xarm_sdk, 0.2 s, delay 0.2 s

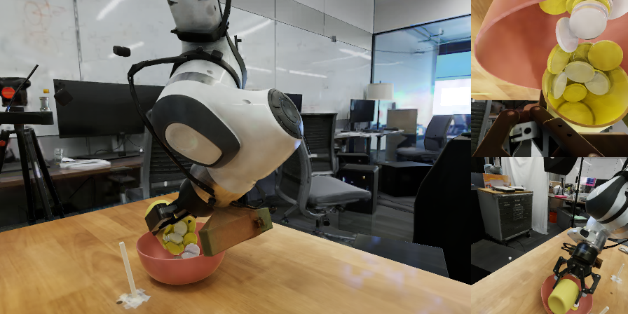R 525 152 88, -6 79 -61, -100 -8 0, 72. Camera 270 -352 296, 63 76 -14, 77 -64 -2
arm.set_servo_cartesian([524.7, 151.8, 87.9, -179.6, 52.3, -85.3])
arm.set_gripper_position(696)

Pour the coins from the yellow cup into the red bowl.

arm.set_servo_cartesian([529.8, 157.2, 87.1, -179.6, 64.1, -84.5])
arm.set_gripper_position(312)
